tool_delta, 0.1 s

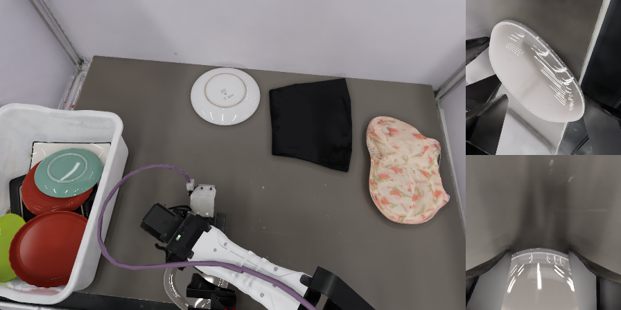R -77 754 106, 2 94 33, 100 1 -9, 69. L -76 748 -9, 5 78 63, -7 63 -77, 87. Camera 770, 0 91 41, 100 -1 0

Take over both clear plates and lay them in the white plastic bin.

R497506497498498498500 L499500500500500499501
